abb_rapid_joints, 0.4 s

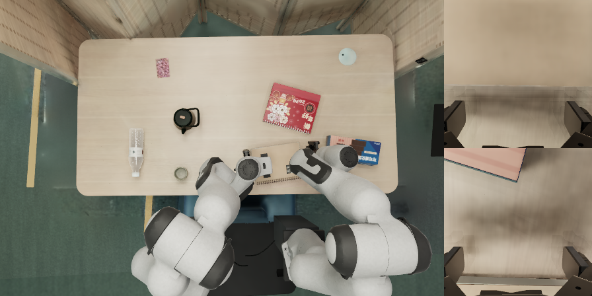R joints -4 12 2 -159 36 168 0, 361 -280 19, 0 12 -99, -99 -13 -2, 85. L joints -24 18 -13 -152 6 173 -4, 330 -22 19, 2 -8 -100, -99 -13 -1, 85. Camera 334 83 1365, 6 0 -100, -1 -100 -1
T_ROB_R: MoveAbsJ [-3.7,12.3,1.7,-158.6,35.9,168.4,0.4], vmax, fine, tool0;
T_ROB_R: g_MoveTo 85.0;
T_ROB_L: MoveAbsJ [-23.7,17.9,-12.9,-152.3,6.3,173.2,-4.2], vmax, fine, tool0;
T_ROB_L: g_MoveTo 84.9;

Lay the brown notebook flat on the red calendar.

T_ROB_R: MoveAbsJ [-6.9,17.6,5.6,-156.6,40.2,170.6,-3.4], vmax, fine, tool0;
T_ROB_L: MoveAbsJ [-26.0,22.8,-10.7,-150.7,7.2,176.7,-4.8], vmax, fine, tool0;
